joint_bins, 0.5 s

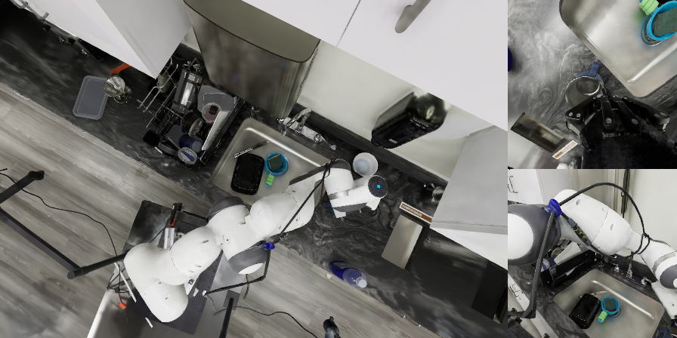R joints -35 55 -21 -70 18 121 -1, 483 -577 230, -3 -1 -100, 85 53 -3, 6. Camera 304 -224 1346, 16 5 -99, 31 -95 0

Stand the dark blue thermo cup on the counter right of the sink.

130 128 126 127 130 128 127 0
